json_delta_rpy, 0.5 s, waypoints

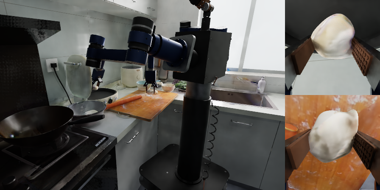R 381 -61 89, 0 -1 -100, -87 -49 0, 54. L 734 249 123, 47 6 -88, -12 99 0, 53. Camera -453 883 490, 66 -68 -32, -71 -70 0

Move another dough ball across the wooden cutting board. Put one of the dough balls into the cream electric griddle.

{"right": {"position": {"x": -0.1, "y": -1.5, "z": -27.6}, "rotation": {"roll": 0.0, "pitch": 0.1, "yaw": 0.0}, "grip": 0.68}, "left": {"position": {"x": -1.1, "y": -0.9, "z": -27.6}, "rotation": {"roll": 0.0, "pitch": 0.0, "yaw": -0.1}, "grip": 0.67}}
